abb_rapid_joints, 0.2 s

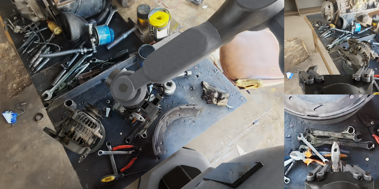R joints -150 -79 96 94 -14 26 -66, 390 42 27, 0 0 -100, -37 93 0, 21. L joints 133 -53 -112 -123 -52 33 51, 296 451 276, 77 -31 -56, -38 -93 0, 90. Camera 211 124 766, 30 -20 -93, -55 -83 1
T_ROB_R: MoveAbsJ [-149.9,-79.2,96.3,93.7,-14.5,26.2,-66.3], vmax, fine, tool0;
T_ROB_R: g_MoveTo 21.1;
T_ROB_L: MoveAbsJ [132.8,-53.2,-112.0,-122.9,-52.1,33.3,50.6], vmax, fine, tool0;
T_ROB_L: g_MoveTo 89.8;

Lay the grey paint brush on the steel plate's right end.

T_ROB_R: MoveAbsJ [-150.1,-78.9,96.4,94.0,-14.8,26.0,-65.9], vmax, fine, tool0;
T_ROB_R: g_MoveTo 0.0;
